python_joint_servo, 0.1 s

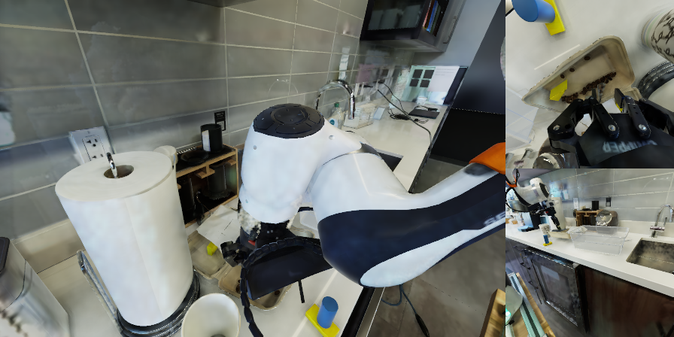R joints 30 10 10 -124 -24 140 72, 483 345 253, 26 -8 -96, 27 96 -1, 41. Camera 252 525 635, 70 -53 -47, -59 -80 2
arm.servo_j([0.517, 0.167, 0.167, -2.163, -0.422, 2.439, 1.253])
arm.gripper.move(0.041)

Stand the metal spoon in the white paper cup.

arm.servo_j([0.518, 0.204, 0.156, -2.168, -0.450, 2.474, 1.299])
arm.gripper.move(0.036)
